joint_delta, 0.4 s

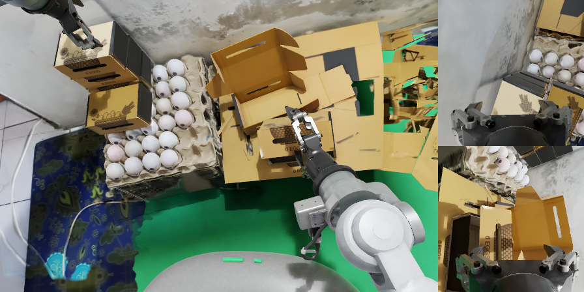R joints -76 59 14 118 -57 -3 -31, 447 -90 306, 73 47 -48, 52 6 85, 97. L joints 107 76 -36 -83 -94 26 24, 627 312 464, 34 17 -92, -82 -43 -38, 96. Camera 161 -203 1006, 32 33 -89, 10 -94 -32

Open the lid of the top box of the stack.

R580493518565553446334500 L500500500500500500500501
